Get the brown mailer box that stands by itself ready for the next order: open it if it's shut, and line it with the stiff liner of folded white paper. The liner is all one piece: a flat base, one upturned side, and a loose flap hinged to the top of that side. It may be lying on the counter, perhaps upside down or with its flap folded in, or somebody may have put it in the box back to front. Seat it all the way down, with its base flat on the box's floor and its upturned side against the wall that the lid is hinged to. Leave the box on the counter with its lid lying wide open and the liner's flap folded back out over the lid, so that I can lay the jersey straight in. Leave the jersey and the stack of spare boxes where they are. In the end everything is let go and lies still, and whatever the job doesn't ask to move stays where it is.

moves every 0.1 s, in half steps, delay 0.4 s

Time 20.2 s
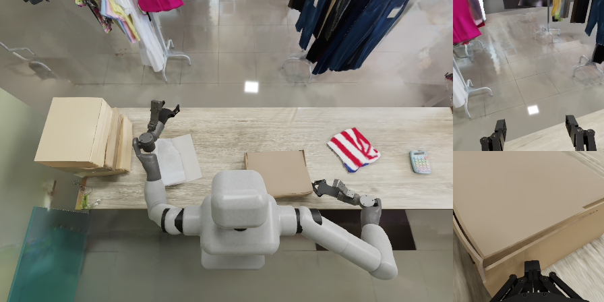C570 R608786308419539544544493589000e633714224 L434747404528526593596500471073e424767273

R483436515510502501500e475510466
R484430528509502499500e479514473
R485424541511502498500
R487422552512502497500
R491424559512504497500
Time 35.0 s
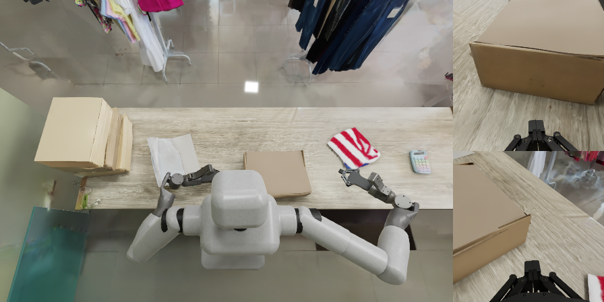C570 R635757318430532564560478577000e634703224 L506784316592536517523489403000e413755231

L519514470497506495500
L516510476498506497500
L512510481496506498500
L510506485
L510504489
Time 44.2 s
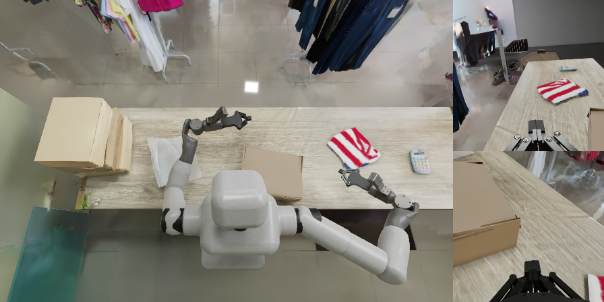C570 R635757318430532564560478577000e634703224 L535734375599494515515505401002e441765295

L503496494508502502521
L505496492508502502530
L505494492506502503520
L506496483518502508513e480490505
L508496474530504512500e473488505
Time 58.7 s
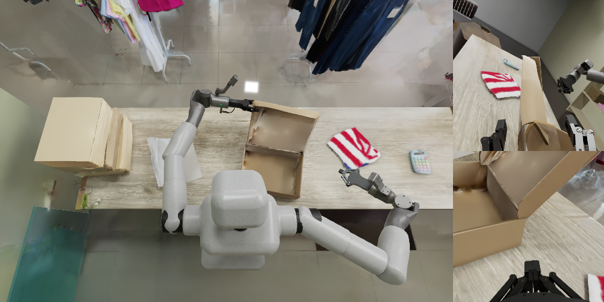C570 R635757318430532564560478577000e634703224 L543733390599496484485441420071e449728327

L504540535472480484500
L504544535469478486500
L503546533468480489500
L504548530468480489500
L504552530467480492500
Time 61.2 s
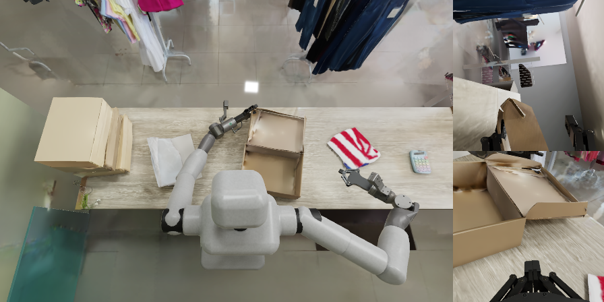C570 R635757318430532564560478577000e634703224 L546778414585497553500400495071e458756310

L495498503
L497500502
hold
hold
L472500489
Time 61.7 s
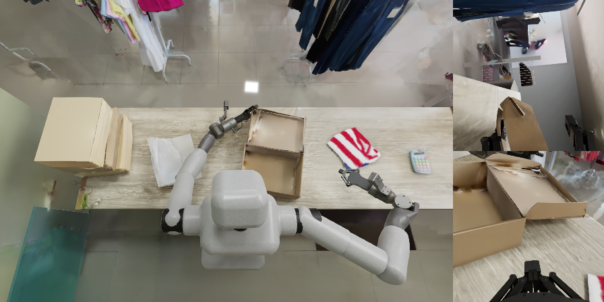C570 R635757318430532564560478577000e634703224 L546778414585498552500400496071e457755311

L445500474
L434508467
L443494462501498497500
L446482460
L452480461501498497500
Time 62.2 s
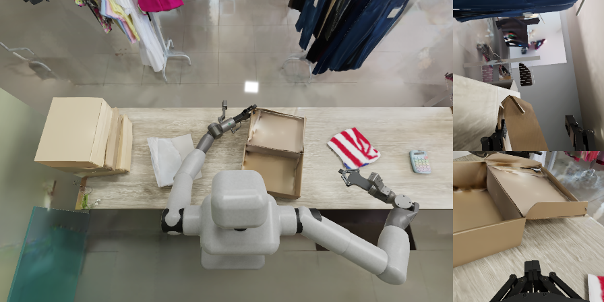C570 R635757318430532564560478577000e634703224 L543777413585498552500400496071e454757309

L455458455504494495500
L457436444506492494500
L458426437508490493500
L457428435508490493500
L457434430507492491500
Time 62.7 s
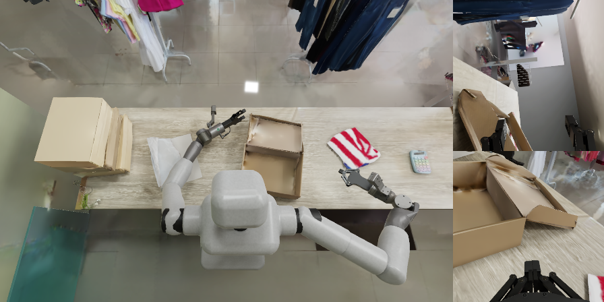C570 R635757318430532564560478577000e634703224 L528773404584496554498400495071e438763297

L454436430507490491500e464508419
L452442426508488493500e467506413
L451444425508488493500
L457460430505490492500
L461470437505492492500
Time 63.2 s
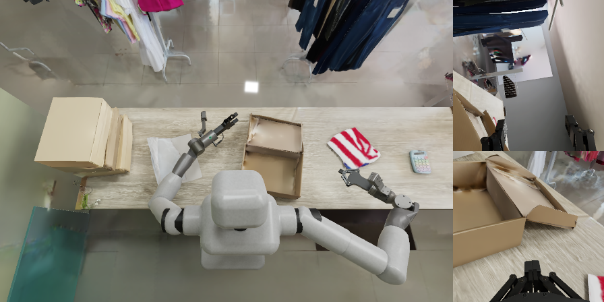C570 R635757318430532564560478577000e634703224 L516754389578486561492401488071e424766279

L465478444504492495500
L465482444506492494500
L463486441506492494500
L463492441504490495500
L463496441504490495500e490474420
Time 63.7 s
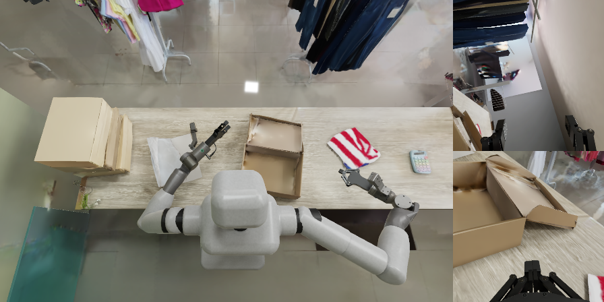C570 R635757318430532564560478577000e634703224 L505742372570477567487403481071e416764259

L460502440503492494500e494470420
L459504443503492494500
L459508443504490495500
L458510441503490494500
L459514443501492495500
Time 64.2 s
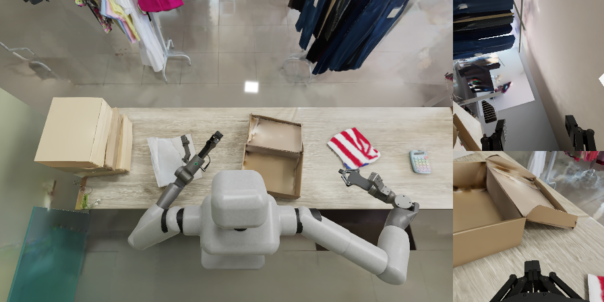C570 R635757318430532564560478577000e634703224 L495738357563469571484405473071e411757241

L478512467526480531500
L494510490548466565500
L497498499555462570500e524510481
L497498499556462571500e526512480
L494498501556462571500
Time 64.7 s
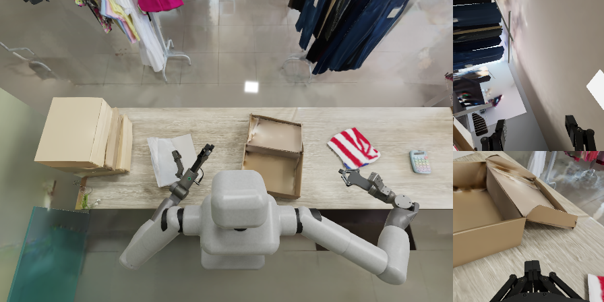C570 R635757318430532564560478577000e634703224 L485739343557463574487408464071e410748225

L497500502553462571500
L497500502553462571500
L496498500555464570500
L496498500556462571500
L495500503556462571500
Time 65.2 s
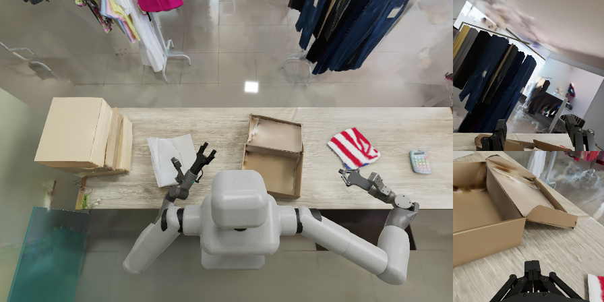C570 R635757318430532564560478577000e634703224 L486739341557463573558455432071e414749221

L492500502556462571500
L490500503555460570500
L472512484530472543500
L455522464506484518500
L455534452499488514500
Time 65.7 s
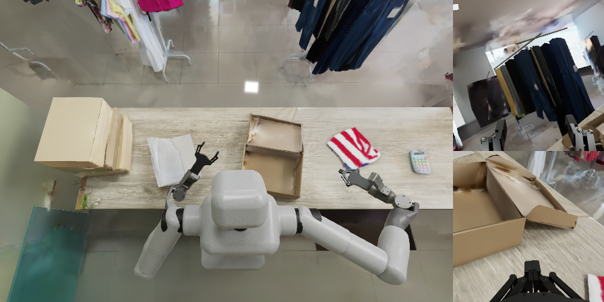C570 R635757318430532564560478577000e634703224 L487740341558464573580541456071e424753216

L456534449499488514500e532450444
L454536450499488514500
L454536453498488513500
L454542453496488514500
L454544453498488515500
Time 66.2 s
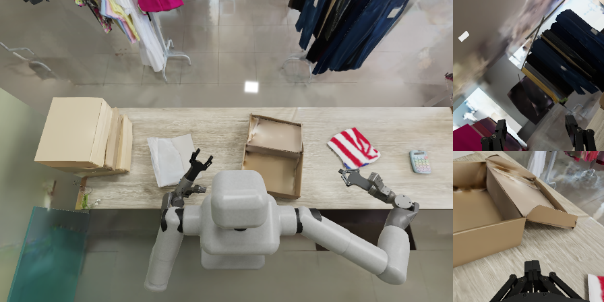C570 R635757318430532564560478577000e634703224 L480744333555467577568571482071e436749205

L453544456498488515500
L452546459498488513500e508464482
L452546459498488513500e498464485
L457550455498490515500
L457548458498488515500
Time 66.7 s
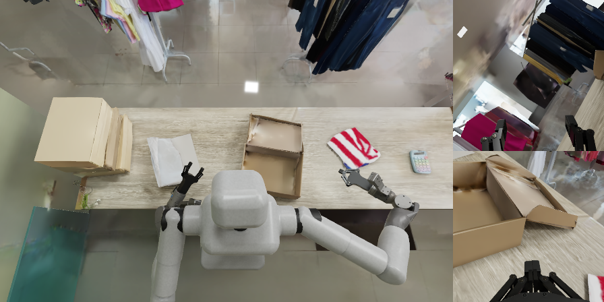C570 R635757318430532564560478577000e634703224 L469753321552474581559580488071e445738195

L452550461499484514500e508480490
L453548460499486514500e486476492
L460554461497488518500
L459552466498486520500
L459546471499486514500e477486497
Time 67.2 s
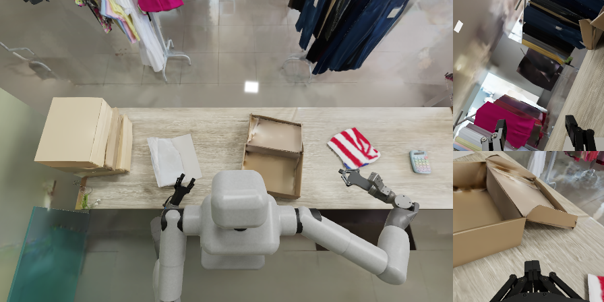C570 R635757318430532564560478577000e634703224 L458764311546480586548587495071e450733192

L474530483501490509500e460480498
L488530484497494511500
L485530486499490514500
L481528488498488513500
L483522491499490510500
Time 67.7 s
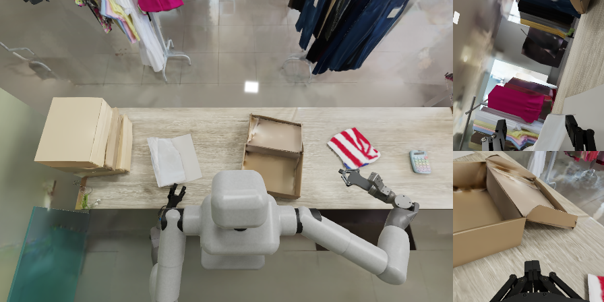C570 R635757318430532564560478577000e634703224 L447775303538485591535594501071e449730191

L489514493500494507500e493496500
L489512497501494509500e491496501
L494514497499494510500
L494516497499492510500
L492516498499490510500
